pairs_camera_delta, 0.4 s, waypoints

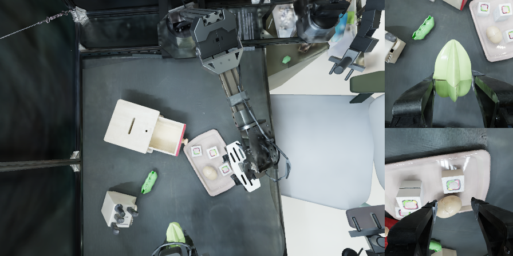R 128 139 721, -16 23 96, 41 90 -15, 43. L -43 299 573, -18 -44 88, 95 -30 4, 43. Camera 810, 0 -12 -99

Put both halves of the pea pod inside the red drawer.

R: position x=-153 y=+24 z=-17 rotation rx=+2.5 ry=-0.7 rz=-18.6 grip=+12 | L: position x=+0 y=+0 z=+0 rotation rx=+0.1 ry=+0.1 rz=+0.0 grip=-10
